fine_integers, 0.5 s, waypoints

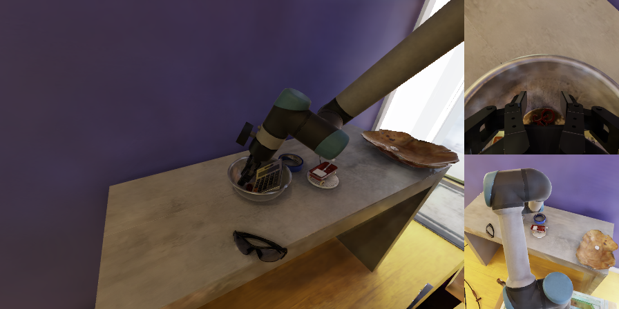R 546 495 48, 29 30 -91, 72 -69 0, 42. Camera 120 759 452, 75 -39 -54, -47 -88 -2
54612,49489,4837,-26771,-11506,-5951,4218

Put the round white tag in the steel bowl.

53541,47796,14379,-26784,-11486,-5954,4208
